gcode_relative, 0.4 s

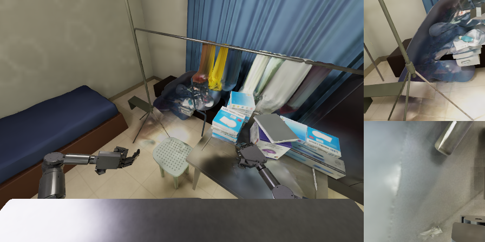R 431 -383 11, 13 -4 -99, -95 29 -14, 30, tips -59 -72 132, -66 -110 132, -42 -126 130, -6 -90 63. L 447 382 59, 82 31 -47, 32 -95 -7, 129, tips -61 47 147, -95 192 126, -74 219 119, -11 105 32. Base. Camera 57 0 746, 69 0 -72, 0 -100 0

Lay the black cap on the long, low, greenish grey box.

T1 G91 G1 X0.3 Y0.0 Z0.5 A-0.1 B-0.1 C0.0 S27.5
T1 M100 (index) 1.0 2.0 -1.5
T1 M100 (middle) 0.9 2.2 -1.4
